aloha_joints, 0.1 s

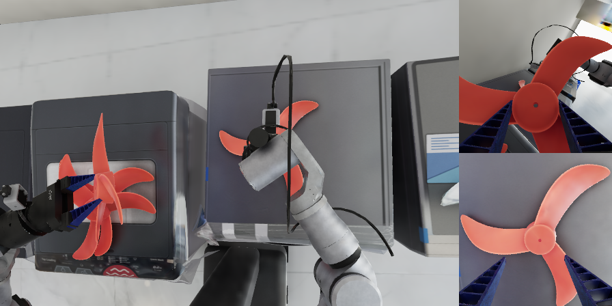R joints -83 -52 58 -70 -82 84 -55, 517 -203 103, 22 8 -97, 2 -100 -8, 89. L joints -4 72 19 -113 141 48 125, 401 187 346, 48 -87 -6, -78 -46 42, 66. Camera 453 -238 894, 6 20 -98, 2 -98 -20
[-0.064, 1.252, 0.337, -1.975, 2.468, 0.846, 2.173, 0.64, -1.443, -0.901, 1.005, -1.213, -1.424, 1.458, -0.954, 0.86]

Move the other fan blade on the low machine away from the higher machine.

[-0.060, 1.254, 0.344, -1.969, 2.468, 0.857, 2.176, 0.25, -1.440, -0.902, 1.016, -1.231, -1.402, 1.451, -0.956, 0.86]
